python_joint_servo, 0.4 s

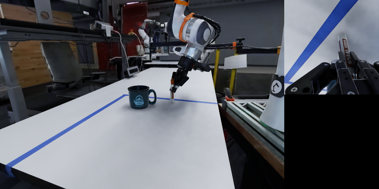R joints -29 15 -24 -146 75 147 -139, 298 -322 65, 44 15 -89, -31 95 1, 17. Camera 371 438 275, 11 -95 -29, -99 -10 -3
arm.servo_j([-0.511, 0.266, -0.419, -2.550, 1.303, 2.559, -2.426])
arm.gripper.move(0.017)

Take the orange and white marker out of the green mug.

arm.servo_j([-0.517, 0.284, -0.414, -2.535, 1.313, 2.552, -2.442])
arm.gripper.move(0.000)
